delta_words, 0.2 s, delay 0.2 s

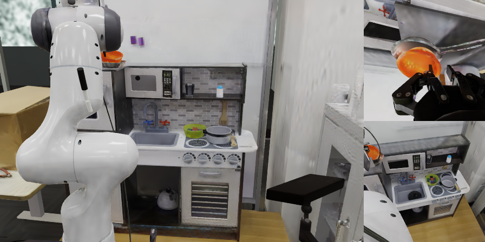R -384 108 1389, -2 73 68, -100 4 -8, 37. Camera 537, 0 30 95, 100 0 0

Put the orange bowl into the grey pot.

R away 2 tipaway 1 close 36
